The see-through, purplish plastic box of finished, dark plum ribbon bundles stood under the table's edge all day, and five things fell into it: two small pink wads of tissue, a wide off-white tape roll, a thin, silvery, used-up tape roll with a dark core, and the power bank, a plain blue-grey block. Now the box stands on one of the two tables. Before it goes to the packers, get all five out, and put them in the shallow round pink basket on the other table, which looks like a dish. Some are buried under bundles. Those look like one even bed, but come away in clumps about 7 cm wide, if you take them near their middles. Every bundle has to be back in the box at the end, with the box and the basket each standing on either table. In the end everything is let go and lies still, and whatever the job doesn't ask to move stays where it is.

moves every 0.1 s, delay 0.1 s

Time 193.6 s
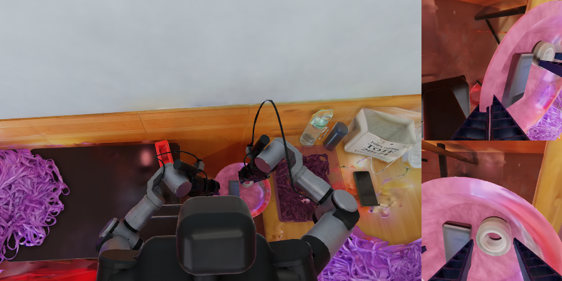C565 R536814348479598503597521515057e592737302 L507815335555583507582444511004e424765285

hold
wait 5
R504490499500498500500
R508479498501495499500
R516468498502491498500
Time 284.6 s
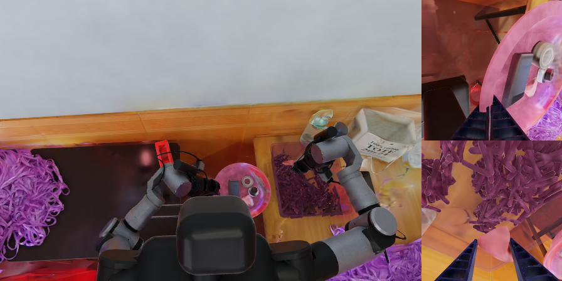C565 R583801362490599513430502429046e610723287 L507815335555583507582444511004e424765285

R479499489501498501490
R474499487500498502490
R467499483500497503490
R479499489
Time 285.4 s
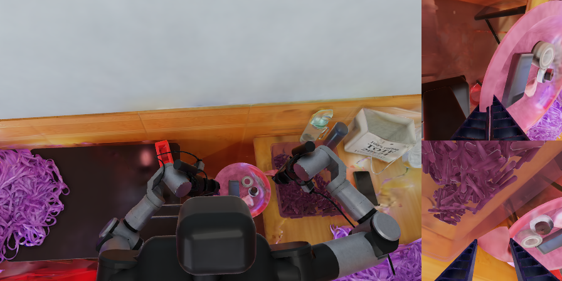C565 R562800351484598514433500426046e611724283 L507815335555583507582444511004e424765285

R478501487500497502490e498510497
R473500486e496512498
R466499483500498502490
R478500488500497502490
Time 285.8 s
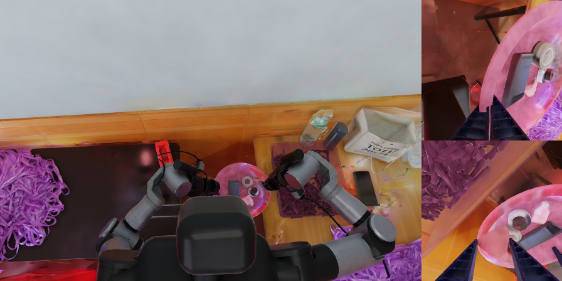C565 R552800345481597513435498424045e610727282 L507815335555583507582444511004e424765285

R478501488500497502490
R472502486501498502490
R468503482500497502490
R480502488
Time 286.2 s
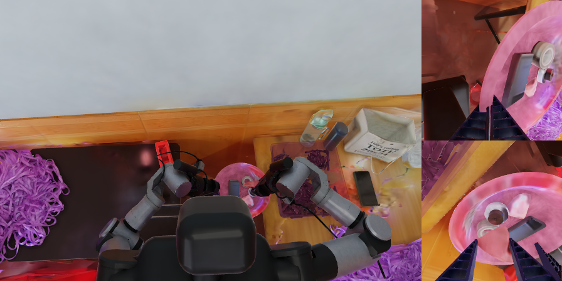C565 R542801339478597513438496422045e609731283 L507815335555583507582444511004e424765285

R487509494
R489514497501499501490
R489515495
R493513497
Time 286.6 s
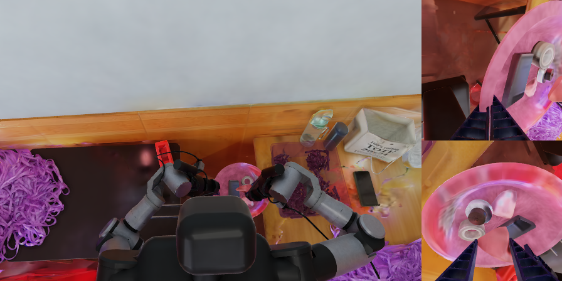C565 R535804336476596513440496420045e606735283 L507815335555583507582444511004e424765285

R494511498
R497507499
R499506499
R499507500
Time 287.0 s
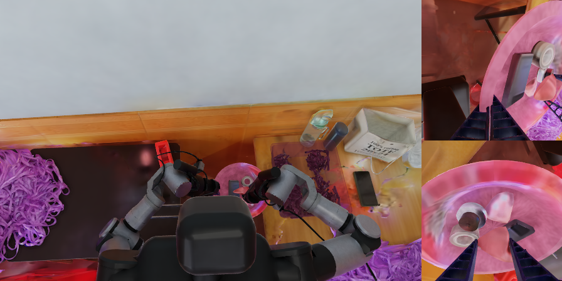C565 R533808336476596513440495420045e605738283 L507815335555583507582444511004e424765285

R497508499
R497508499500499500490
R498508499
R499506500
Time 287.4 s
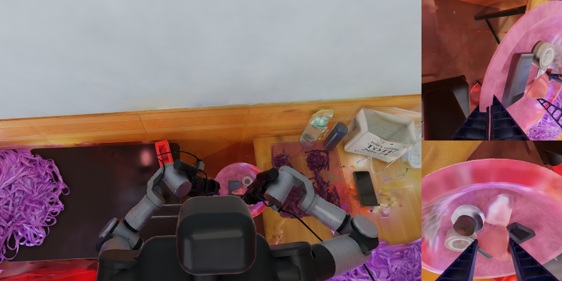C565 R532810335475596513440495420045e604739283 L507815335555583507582444511004e424765285

R500503500499500500514
R500501500500500500514
R501500501500501500512
hold
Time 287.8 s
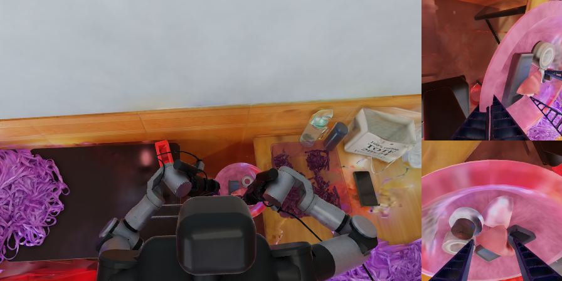C565 R532811335475596512440495420057e604740283 L507815335555583507582444511004e424765285

hold
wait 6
R501489499
R502478499
R507469500
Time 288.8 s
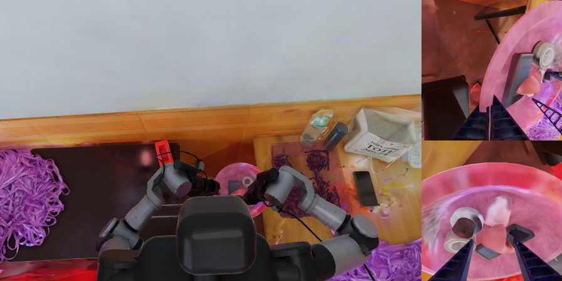C565 R533809335475596512439494421057e605738283 L507815335555583507582444511004e424765285

R512466500
R512472500
R518478501 L490500497500496500497e487499495
R526481501 L480499495500493500497e479500486
